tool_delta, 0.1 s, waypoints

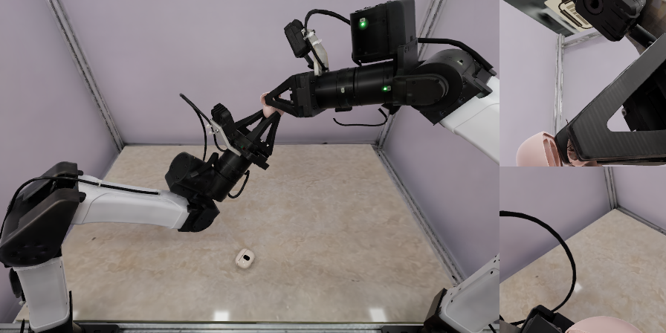R 41 213 426, -82 34 45, 54 25 80, 13. L 35 250 426, 62 -65 44, 56 -3 -83, 20. Camera 674, -1 67 75, 100 2 0

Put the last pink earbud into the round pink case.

R500501498501500500487 L502500500500501500480
